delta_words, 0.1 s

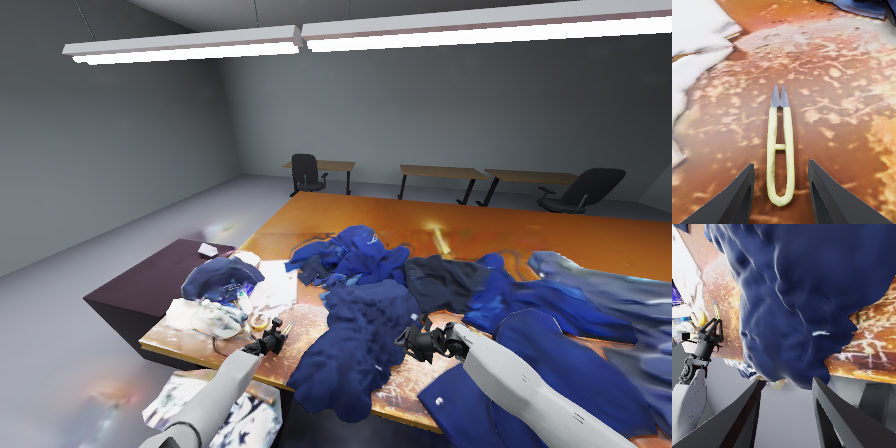R 240 718 361, -53 79 31, 69 61 -39, 39. L -252 930 517, 33 61 72, 91 0 -42, 41. Base. Camera 943, 0 51 86, 100 -1 0

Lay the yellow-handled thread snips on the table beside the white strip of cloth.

R right 0 tipaway 0 open 1 L up 3 tipaway 0 open 1 B500500500
